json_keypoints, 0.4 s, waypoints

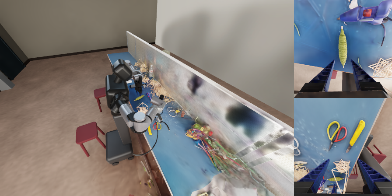R 273 -254 130, -5 17 -98, -97 -25 0, 95. L 243 199 77, 0 -1 -100, 39 -92 0, 56. Camera 28 -843 993, 22 70 -68, 95 -31 0
{"right": {"points": [279.0, -274.4, 247.9, 328.9, -239.7, 129.5, 217.7, -269.0, 130.0]}, "left": {"points": [242.7, 199.5, 197.3, 257.3, 163.8, 77.5, 228.0, 233.9, 77.2]}}

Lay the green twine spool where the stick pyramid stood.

{"right": {"points": [278.9, -274.3, 247.9, 329.2, -239.7, 129.5, 217.3, -269.2, 129.9]}, "left": {"points": [244.6, 198.6, 143.5, 260.9, 163.2, 23.7, 230.7, 234.0, 23.4]}}
